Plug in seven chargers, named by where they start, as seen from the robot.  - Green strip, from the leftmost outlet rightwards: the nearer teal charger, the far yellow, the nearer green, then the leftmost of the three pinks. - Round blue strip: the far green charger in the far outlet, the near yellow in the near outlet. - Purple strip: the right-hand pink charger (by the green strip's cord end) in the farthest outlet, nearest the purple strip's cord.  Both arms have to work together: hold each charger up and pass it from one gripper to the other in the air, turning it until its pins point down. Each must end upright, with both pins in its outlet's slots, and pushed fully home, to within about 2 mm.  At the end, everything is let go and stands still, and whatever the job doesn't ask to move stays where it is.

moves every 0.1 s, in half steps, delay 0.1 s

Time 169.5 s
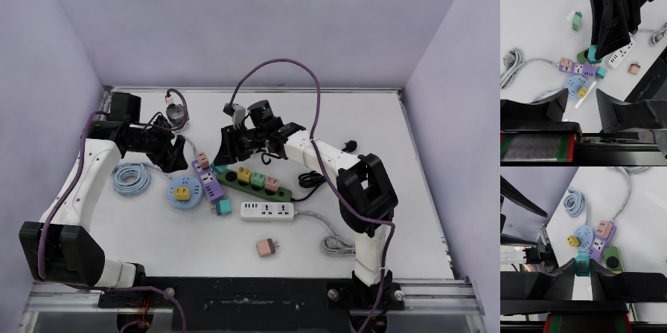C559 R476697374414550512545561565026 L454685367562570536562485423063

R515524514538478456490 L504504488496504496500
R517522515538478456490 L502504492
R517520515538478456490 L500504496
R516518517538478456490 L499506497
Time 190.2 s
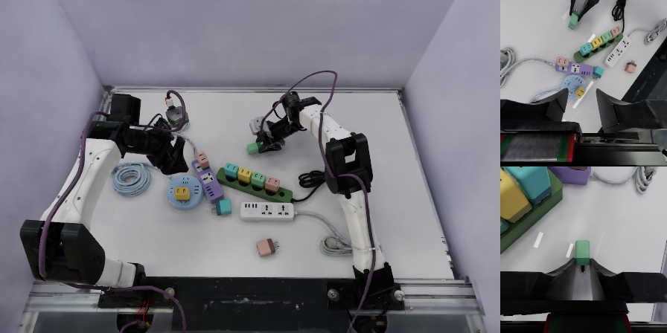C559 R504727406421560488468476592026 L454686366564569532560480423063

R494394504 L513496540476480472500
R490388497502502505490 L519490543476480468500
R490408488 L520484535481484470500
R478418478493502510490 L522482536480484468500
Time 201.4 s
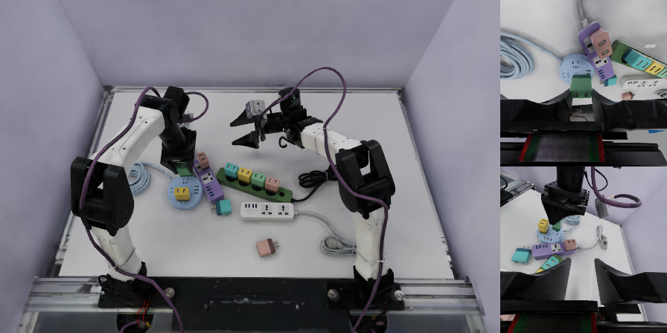C559 R485693395401515492488468594049 L451707370508599509600492500041

R501506503 L479532496495496515490
R501506503 L481528497496496516490
R499506502 L481530497495498515490
R499506502 L482534495495498515490
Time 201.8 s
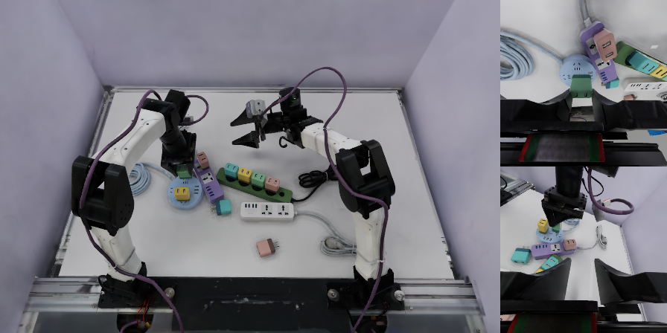C559 R485693395401515493488468594049 L450709370506599509600494500041

R499506502 L482528495495498513490
R499506502 L482522495495498513490
R499506502 L483516498495498513490
R499506502 L483514498495498513490
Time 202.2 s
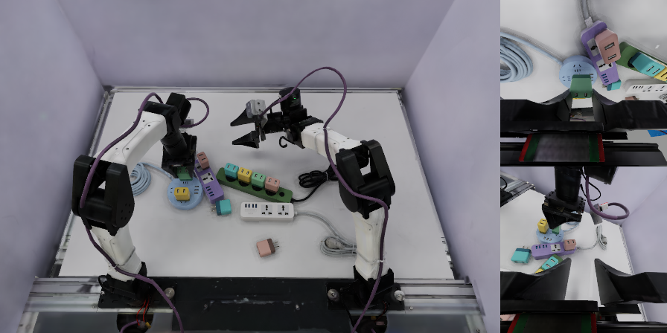C559 R485693395401515493488468594049 L450712370506599509600494501041

R499506502 L481512497495498513490
R499506502 L482512495495498513490
R499504502 L484512496495498513490
L489506495495498509490
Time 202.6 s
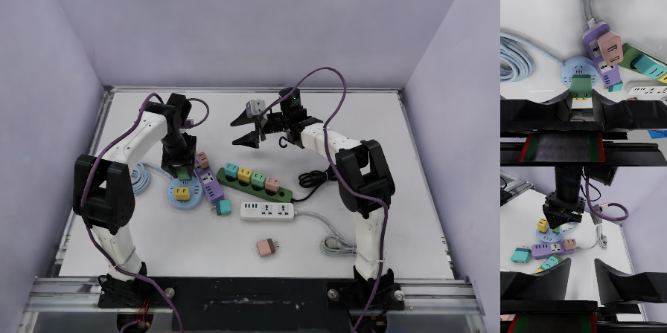C559 R485694395401515493488469594049 L449713370503600508600497501041

L492502494497498505490
L496498496
L497496496
L499496497
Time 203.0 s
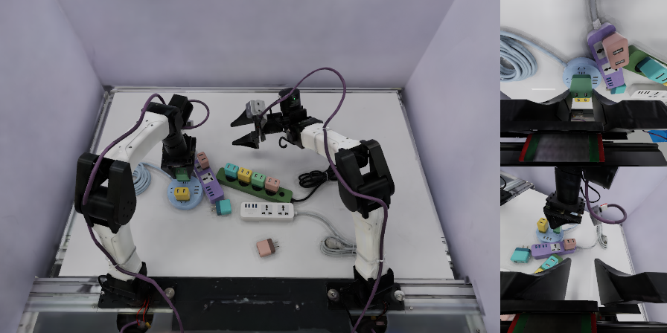C559 R485694395401515493488469594049 L448714370500600508600500502041

L501496498
L501496498
L500496500
L502496501
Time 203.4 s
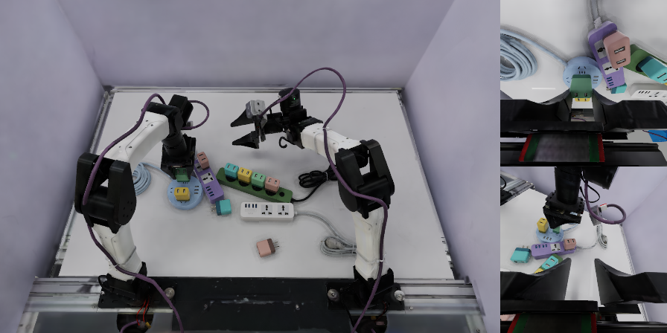C559 R485694395401515493488469594049 L448714370500600507600500502041

L502496501
L502496501
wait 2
L502496501
L502500501
L500502500500500500490
L500504500
L500508500
L500506500
L500506500
L501506498
L501506498
L501506498
L501506498
L499506497
L500504500
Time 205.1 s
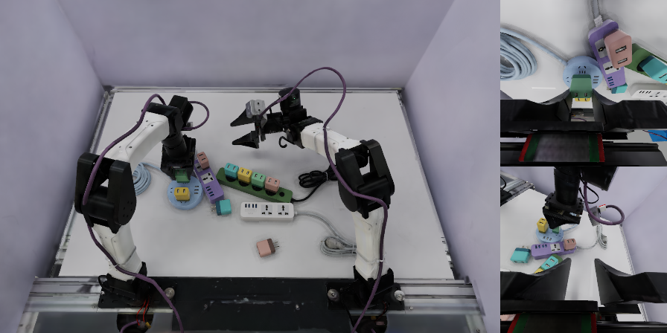C559 R485694395401515493488469594049 L448714369499600507600500502041

L500506500
L501510503
L501514503
L502514505
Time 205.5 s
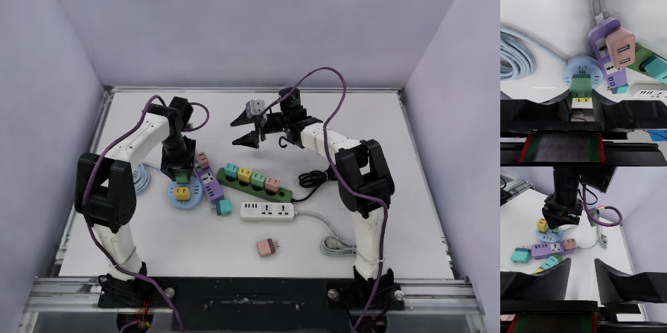C559 R485694395401515493488469594049 L448715369499600506600501502041

L502510505
L502510505
L502510505
L502510505
L502510505
L502510505
L502510505
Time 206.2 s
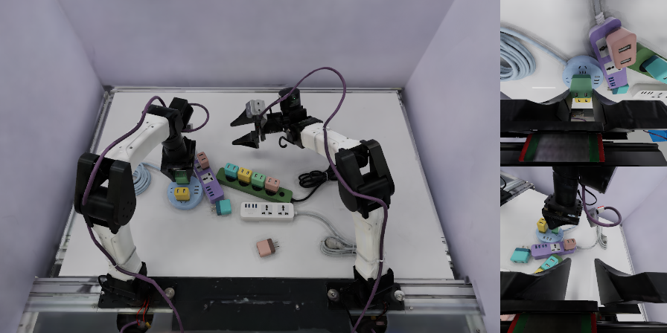C559 R485694395401515493488469594049 L448715369499600506600501502041

L502510505
L502510505
L502510505
L502510505
L502510505
L502510505
L501484503
L500460500
L500458500
L500458500
L500472500
L500482500
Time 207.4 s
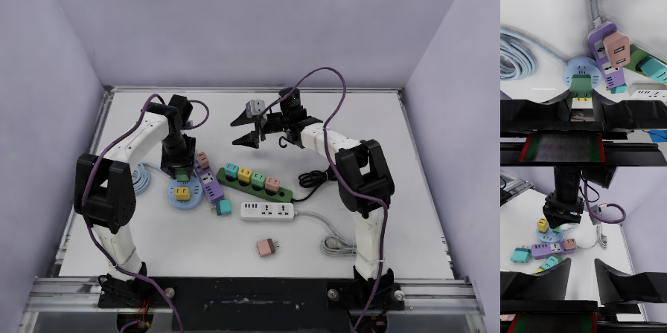C559 R485694395401515493488469594049 L448714370500600508600500502041

L502482501
L501486503
L501490503
L501492503
L502494501
L501494498
L501494498
L501494498
L500494500
L501494498
L501494498
L500494500
L502494501
L502496501
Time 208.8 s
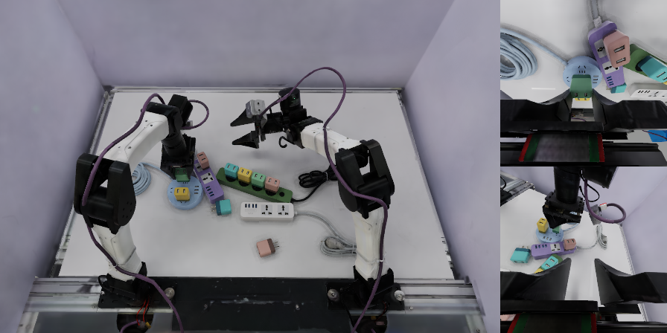C559 R485694395401515493488469594049 L448713370500600508600500502041

hold
L499502497
hold
hold
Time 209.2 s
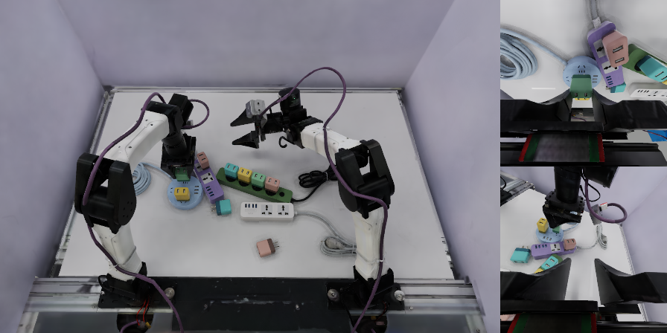C559 R485694395401515493488469594049 L448713370500600507600500502041

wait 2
L500502500
L500504500
L500508500
L500510500
L498512499
L499514497
L499514497
L499514497
L499514497
L499514497
L499512497
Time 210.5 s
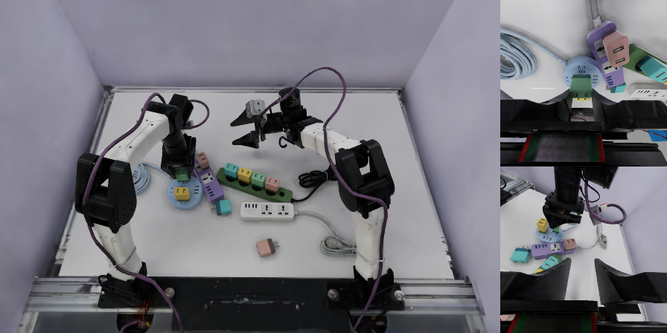C559 R485694395401515493488469594049 L448714370499600507600500502041

L500506500
hold
hold
L500506500
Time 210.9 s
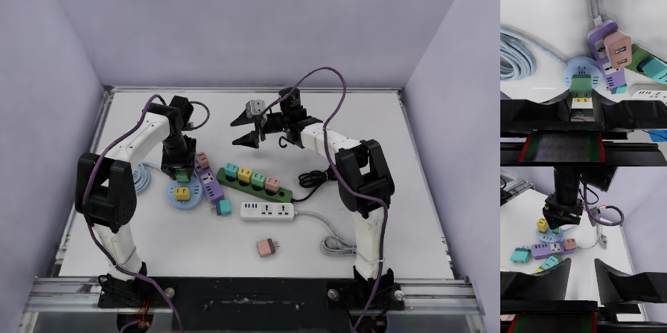C559 R485694395401515493488469594049 L448715370499600507600500502041

L498510499
L499512497
L498514499
L499508502
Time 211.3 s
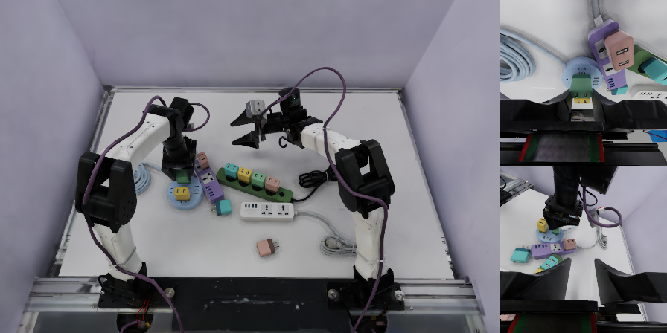C559 R485694395401515493488469594049 L448716369499600507600500502041

L500506500
hold
hold
hold
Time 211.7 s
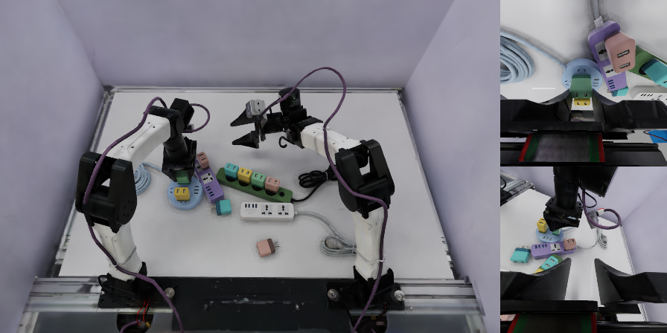C559 R485694395401515493488469594049 L448717370499600507600500502041

hold
L500502500
L500506500
L500510500
L500514500
L498524495497500501490
L496532489494500504490
